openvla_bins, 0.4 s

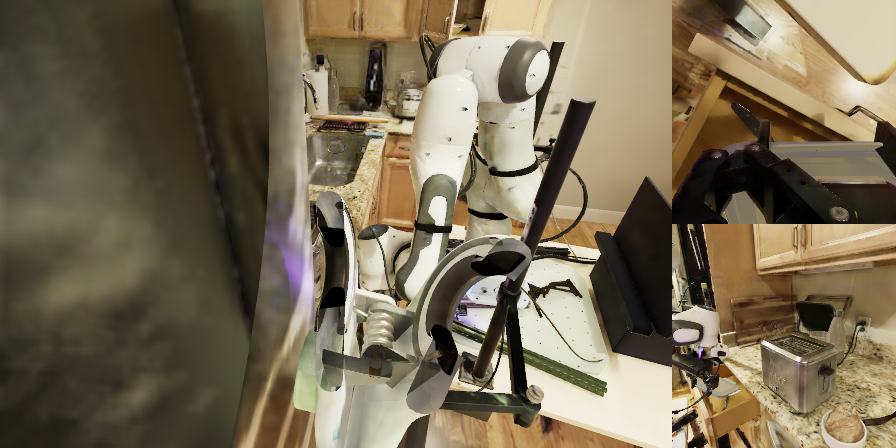R 131 325 863, 15 90 40, 29 35 -89, 77. Camera 759, 0 -82 -57

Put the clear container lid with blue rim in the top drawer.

101 154 144 139 128 149 108
